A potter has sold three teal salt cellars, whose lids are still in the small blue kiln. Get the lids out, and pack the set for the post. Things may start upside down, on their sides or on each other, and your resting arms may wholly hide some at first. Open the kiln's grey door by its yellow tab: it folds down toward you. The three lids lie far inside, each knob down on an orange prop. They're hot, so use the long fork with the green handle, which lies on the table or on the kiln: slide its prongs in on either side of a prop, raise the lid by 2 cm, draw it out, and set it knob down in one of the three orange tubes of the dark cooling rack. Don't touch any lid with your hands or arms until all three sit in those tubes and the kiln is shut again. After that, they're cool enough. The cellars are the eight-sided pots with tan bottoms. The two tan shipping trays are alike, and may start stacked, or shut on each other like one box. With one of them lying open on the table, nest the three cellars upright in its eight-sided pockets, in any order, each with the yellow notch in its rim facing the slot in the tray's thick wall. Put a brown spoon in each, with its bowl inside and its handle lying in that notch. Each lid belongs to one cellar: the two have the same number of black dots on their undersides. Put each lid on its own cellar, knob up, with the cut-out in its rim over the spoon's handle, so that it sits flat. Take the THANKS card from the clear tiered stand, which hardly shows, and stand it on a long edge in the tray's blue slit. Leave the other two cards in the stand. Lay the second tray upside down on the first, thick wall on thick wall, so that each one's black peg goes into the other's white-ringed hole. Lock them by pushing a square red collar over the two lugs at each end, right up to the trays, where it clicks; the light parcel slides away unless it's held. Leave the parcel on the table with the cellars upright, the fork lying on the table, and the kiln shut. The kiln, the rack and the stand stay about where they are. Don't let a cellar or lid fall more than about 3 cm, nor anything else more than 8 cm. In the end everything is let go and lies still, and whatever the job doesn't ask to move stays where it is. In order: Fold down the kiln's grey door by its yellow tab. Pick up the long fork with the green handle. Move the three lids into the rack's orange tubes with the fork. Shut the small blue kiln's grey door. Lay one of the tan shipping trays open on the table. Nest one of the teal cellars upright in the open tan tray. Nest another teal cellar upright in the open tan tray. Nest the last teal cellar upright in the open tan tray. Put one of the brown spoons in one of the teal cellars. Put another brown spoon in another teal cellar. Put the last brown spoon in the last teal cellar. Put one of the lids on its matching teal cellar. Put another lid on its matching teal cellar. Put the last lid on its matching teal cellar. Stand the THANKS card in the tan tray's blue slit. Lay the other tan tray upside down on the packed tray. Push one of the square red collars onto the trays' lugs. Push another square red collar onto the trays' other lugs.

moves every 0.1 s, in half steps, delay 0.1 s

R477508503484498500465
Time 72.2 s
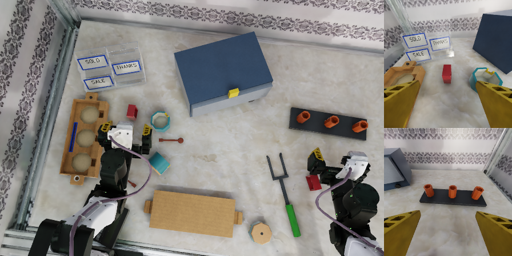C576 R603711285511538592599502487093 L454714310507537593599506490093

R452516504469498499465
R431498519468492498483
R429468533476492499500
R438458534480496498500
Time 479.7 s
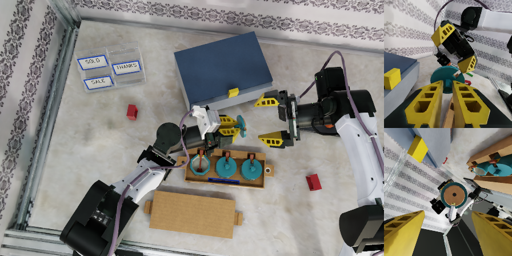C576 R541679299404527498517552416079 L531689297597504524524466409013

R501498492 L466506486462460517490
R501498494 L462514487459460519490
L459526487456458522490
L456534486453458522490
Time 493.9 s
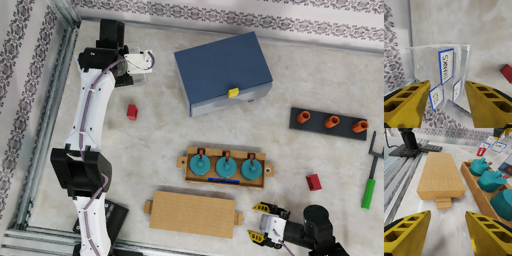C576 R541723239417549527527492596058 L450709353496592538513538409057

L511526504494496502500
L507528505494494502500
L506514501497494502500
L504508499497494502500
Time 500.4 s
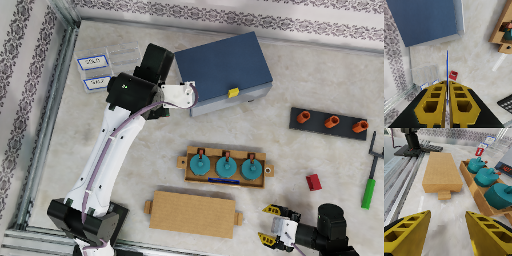C576 R548721237417549527526492596058 L481683317506595531507530405001

L558470421501506482500
L552468433502506480500
L552466436502506480500
L552466436501504479500
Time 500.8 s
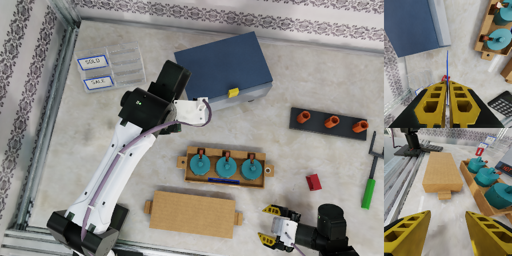C576 R548721237417549526526492596058 L489684307509596528504527404001

L560470424499506480500
L552470436499506480500
L552472436501506479500
L553476438501506476500
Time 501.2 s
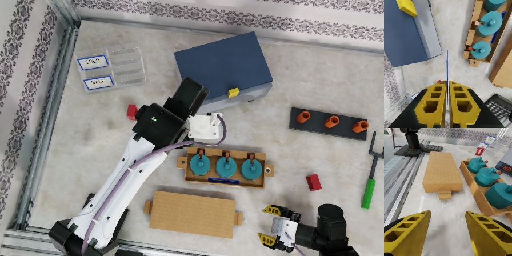C576 R548721237417549526526492596058 L497684298512596525501525403001

L561480426500506477500
L553476441501506476500
L552486446501506476500
L549498449501504476500
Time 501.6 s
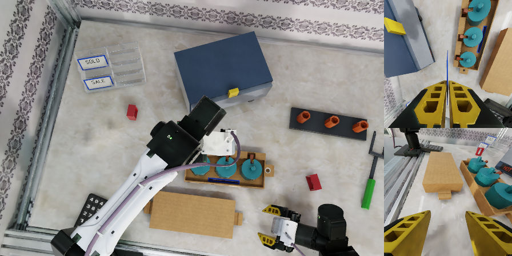C576 R548721237417549526526492596058 L505686289516596523499523403001

L557508440501506476500
L552498449501506476500
L548500452501506476500
L545504454501504476500
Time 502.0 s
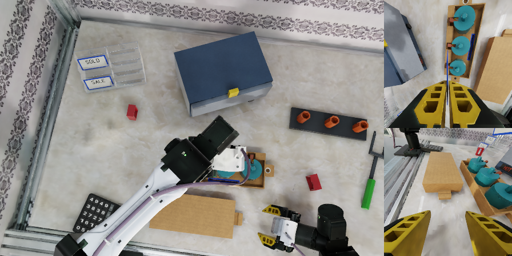C576 R548721237417549526526492596058 L512693281519596521496522402001

L549516443497506477500
L543506451498506478500
L542508454497506480500
L538510457496506482500
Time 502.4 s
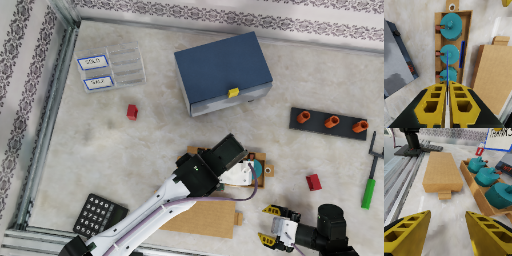C576 R548721237417549526526492596058 L517700273521596518494520402001

L535514454495506484500
L527506463496504485500
L519508475494504489500
L513512484492502493500
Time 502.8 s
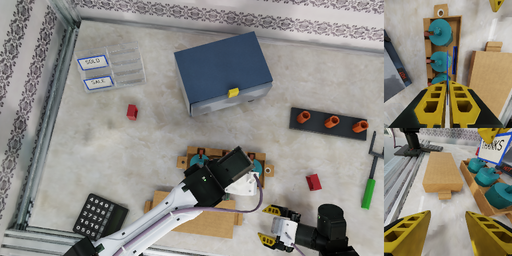C576 R548721237417549526526492596058 L520704268522596516492518402001

L510518487492504496500
L509524485490504497500
L508520484490504497500
L509516485492504496500
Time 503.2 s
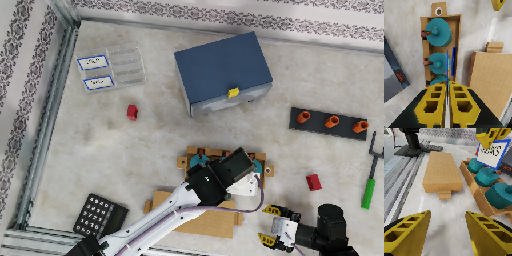C576 R548721237417549526526492596058 L521707268521597515491517402001

L507516487490504497500
L507520487490504497500
L507520487490504497500
L509518488490504497500
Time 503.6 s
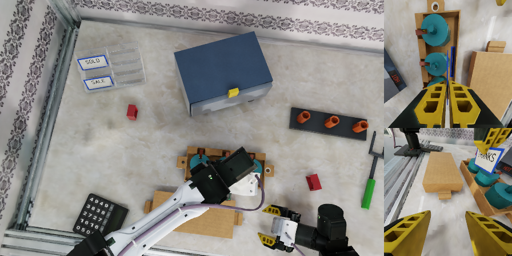C576 R548721237417549526526492596058 L521710268519597513491515402001

L509512488492502496500
L507506489493504495500
L509500488495502494500
L507496489495502494500
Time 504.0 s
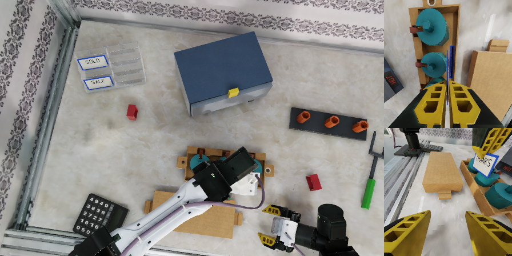C576 R548721237417549526526492596058 L521712267517598512491514401001

L507496489495504494500
L507496489495504494500
L505496491495502494500
L505498493496502495500
L501498494
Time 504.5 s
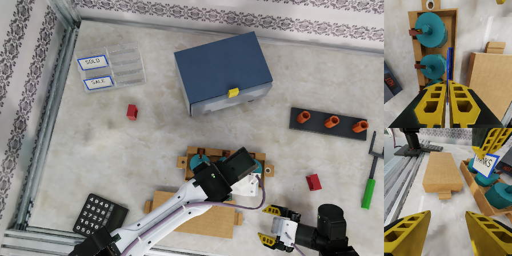C576 R548721237417549526526492596058 L522711266519598510490512401001

L499498496
L499496498
L498494501
L498494501
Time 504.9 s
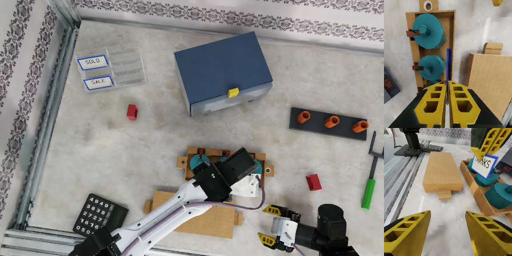C576 R548721237417549527526492596058 L522712266520598509490511401001

L498494501
L498494501
L498494501
L498494501
L498494501
L501500502
L504506502500502503500
L507514502
L510520503498502504500
L510526503498502507500
L511534504496502508500
L512540506495502509500
L512540506495502509500
L514530504498502507500
L515524506
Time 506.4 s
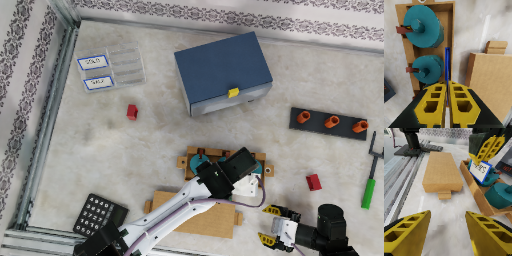C576 R548721237417549527526492596058 L522716266516598507490508401001

L515524506498502504500
L515528506497502505500
L515532506498502507500
L515526506497502505500
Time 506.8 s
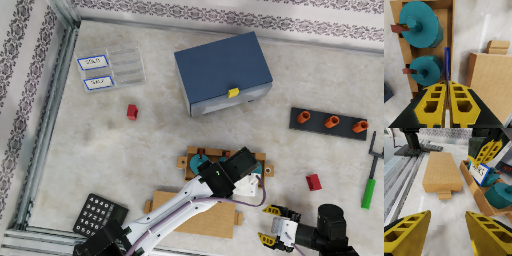C576 R548721237417549527526492596058 L522718266515599506489507401001

L513520507
L515516506
L512516506
L511518504
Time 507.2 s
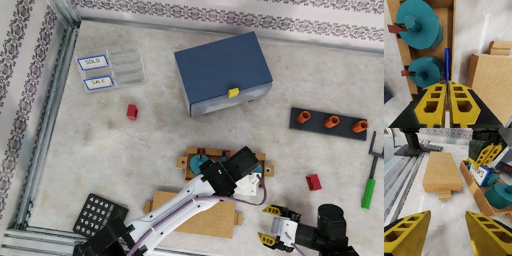C576 R548721237417549527526492596058 L522718266515599506489507401001

L511518504
L507516502
L504508499
hold
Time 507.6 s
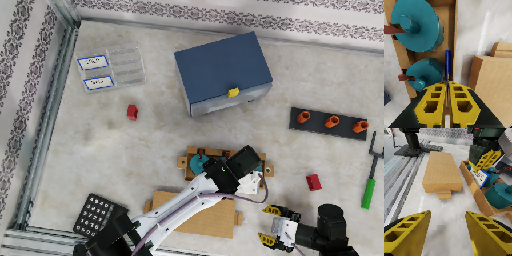C576 R548721237417549527526492596058 L523720267513599505489506401001

hold
hold
hold
hold
